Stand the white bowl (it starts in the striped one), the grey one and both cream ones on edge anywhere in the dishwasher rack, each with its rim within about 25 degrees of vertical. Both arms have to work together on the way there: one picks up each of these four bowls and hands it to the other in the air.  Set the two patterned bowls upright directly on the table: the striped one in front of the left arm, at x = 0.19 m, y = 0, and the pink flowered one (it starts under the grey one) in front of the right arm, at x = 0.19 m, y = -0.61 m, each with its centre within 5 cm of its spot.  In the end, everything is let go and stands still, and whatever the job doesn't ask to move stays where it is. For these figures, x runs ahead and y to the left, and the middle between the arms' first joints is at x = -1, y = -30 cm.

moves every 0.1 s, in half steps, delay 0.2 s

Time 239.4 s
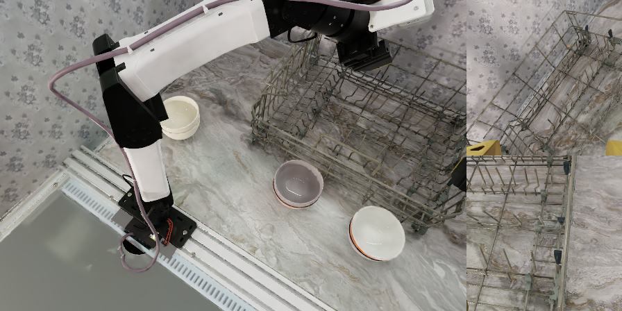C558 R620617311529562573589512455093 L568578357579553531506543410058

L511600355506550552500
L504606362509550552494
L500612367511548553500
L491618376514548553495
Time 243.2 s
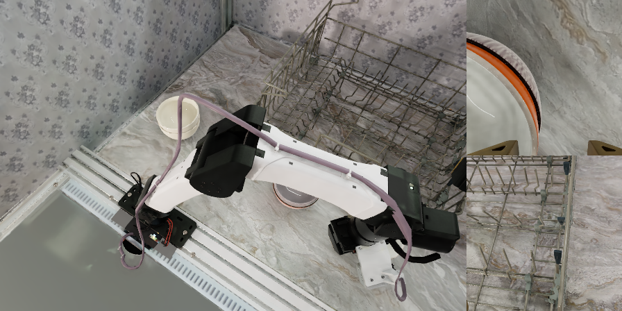C558 R620617311529562573589512455093 L566653294511598514403513478038

L521502510502500492500
L517500510500498493500
L517498510500498493500
L517498510500498493500
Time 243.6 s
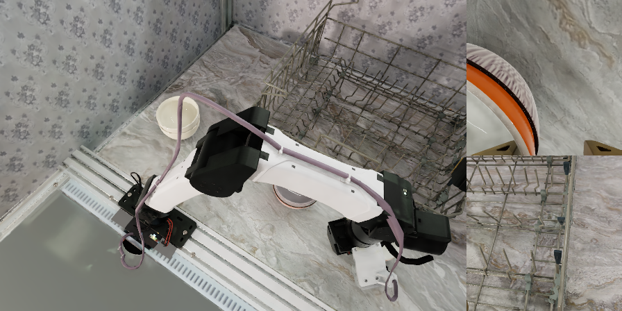C558 R620617311529562573589512455093 L567658295512598514403514482034

L517496510500498493500
L517496510500498493500
L515496512501498494500
L511496509
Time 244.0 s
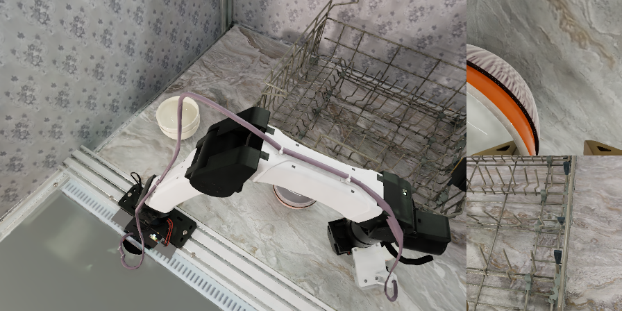C558 R620617311529562573589512455093 L567658295512598514403514482034

L506496506
L504498502
hold
hold
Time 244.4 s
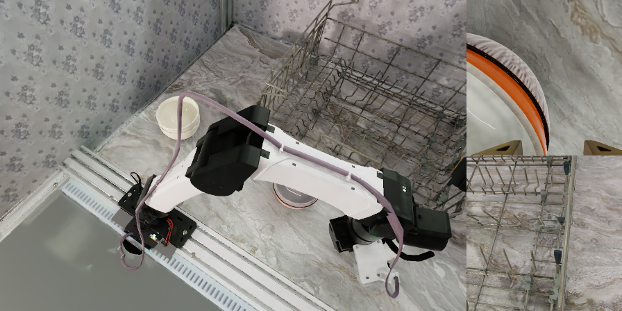C558 R620617311529562573589512455093 L568658296513598515403516481034

hold
hold
L500498500500500500466
L500498500500500500466
L500498500500500500486
